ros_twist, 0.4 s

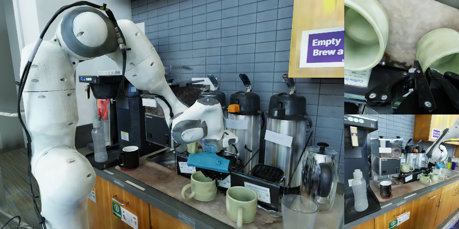R 491 -162 76, 29 6 -96, -23 97 0, 8. Camera -215 -558 498, 74 64 -19, 65 -76 -2

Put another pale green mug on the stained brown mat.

twist: {linear: {x: -0.001, y: 0.001, z: -0.007}, angular: {x: 0.00, y: 0.00, z: 0.00}}
gripper: {position: 0.000}
